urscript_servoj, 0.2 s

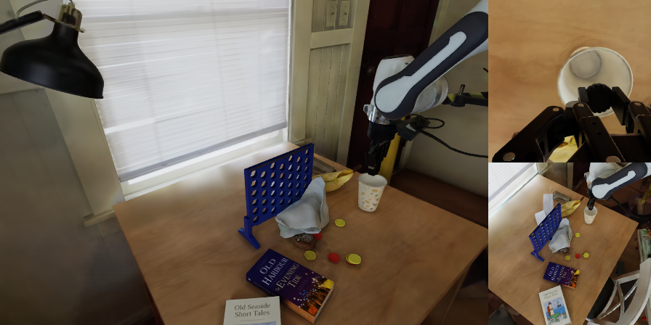R joints -38 12 0 -130 0 143 -18, 420 -333 146, 0 0 -100, 34 94 0, 30. Camera 444 526 605, 41 -78 -47, -90 -43 -6
servoj([-0.6709, 0.2019, -0.0012, -2.2726, -0.0071, 2.4928, -0.3094])
rq_move(167)

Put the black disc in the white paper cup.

servoj([-0.6722, 0.2283, -0.0009, -2.2896, -0.0090, 2.5374, -0.3055])
rq_move(216)
